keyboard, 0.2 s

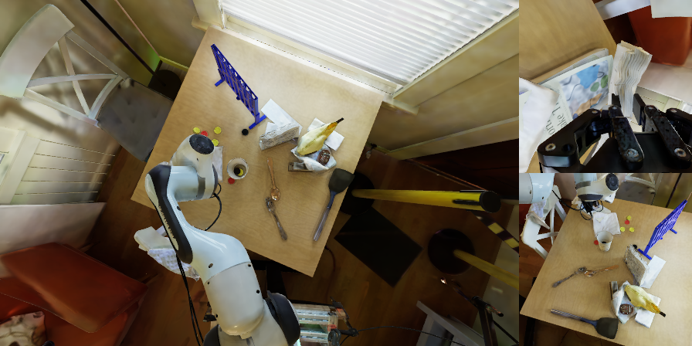R -359 810 9, -59 75 -31, -67 -67 -33, 21. Camera 962, 0 100 6, 100 0 0

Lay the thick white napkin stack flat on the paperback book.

> d22 f17 w12 l1 x21
